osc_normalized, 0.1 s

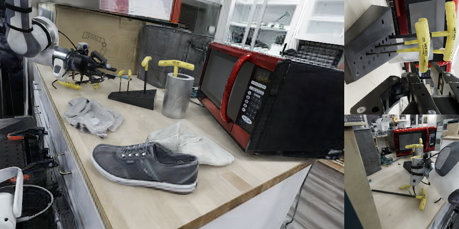R 467 132 108, 76 -64 -11, -1 -17 98, 27. Camera 141 -653 306, 60 71 -37, 79 -59 17

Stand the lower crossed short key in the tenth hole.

[-0.017, 0.044, -0.005, 0.225, -0.120, -0.072, 0.39]
